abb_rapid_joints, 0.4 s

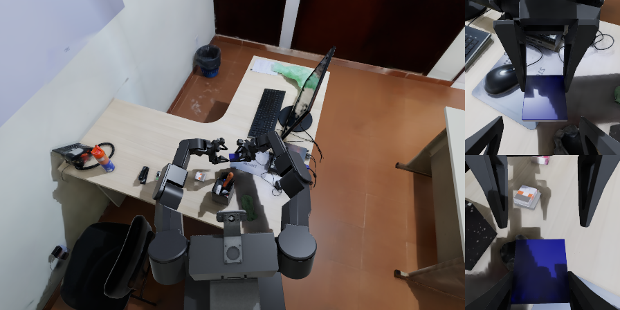R joints -66 13 53 -31 -24 79 10, 568 -45 133, -4 77 -64, 100 5 -1, 49. L joints 58 -11 -36 40 36 -74 -36, 568 14 154, 5 -82 -57, -100 -6 -1, 70. Camera -189 3 1321, 54 -2 -84, -4 -100 -1
T_ROB_R: MoveAbsJ [-66.5,13.0,53.4,-30.6,-23.8,79.4,10.5], vmax, fine, tool0;
T_ROB_R: g_MoveTo 48.6;
T_ROB_L: MoveAbsJ [58.3,-10.7,-36.0,40.2,36.0,-73.5,-35.8], vmax, fine, tool0;
T_ROB_L: g_MoveTo 69.9;

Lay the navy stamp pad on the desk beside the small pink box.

T_ROB_R: MoveAbsJ [-66.2,13.3,53.1,-31.1,-24.6,79.1,11.7], vmax, fine, tool0;
T_ROB_R: g_MoveTo 4.7;
T_ROB_L: MoveAbsJ [57.9,-9.3,-36.4,39.2,32.4,-72.7,-32.2], vmax, fine, tool0;
T_ROB_L: g_MoveTo 71.0;
